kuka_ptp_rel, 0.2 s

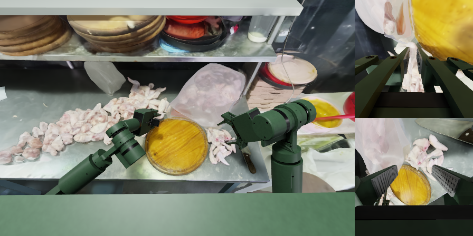R joints 115 -120 65 108 -16 -117 -97, 457 -194 137, 37 21 -91, -79 -45 -43, 74. L joints -97 -99 148 -101 25 77 54, 582 95 77, 64 -24 -73, -68 26 -68, 15. Torso joints 322. Base. Head 0 55. Camera 113 1 742, 57 0 -82, -1 -100 0

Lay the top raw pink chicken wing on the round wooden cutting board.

R: GRIP(73.9)
L: PTP_REL {A1 1.35, A2 -2.60, A3 1.72, A4 -1.66, A5 2.59, A6 3.30, A7 0.45}
L: GRIP(0.0)
SET_base({forward 0.2, left -0.3, turn_left 0.01})
